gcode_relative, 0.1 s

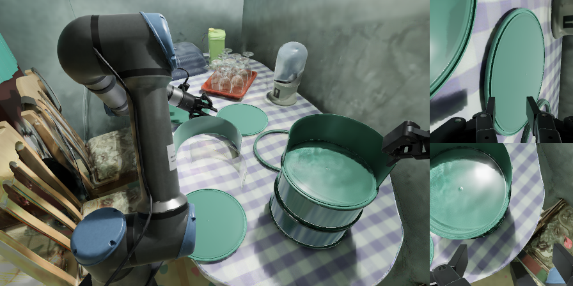R 272 -198 395, 38 0 -93, 0 -100 0, 87. L 685 391 57, 49 -68 -55, 33 -44 83, 35. Camera -114 -7 703, 66 32 -68, 44 -90 0

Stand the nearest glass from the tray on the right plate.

T1 G91 G1 X0.0 Y0.0 Z0.0 A0.0 B0.0 C0.0 S87.3
T2 G91 G1 X1.7 Y-2.1 Z12.5 A-1.5 B0.1 C0.0 S34.7
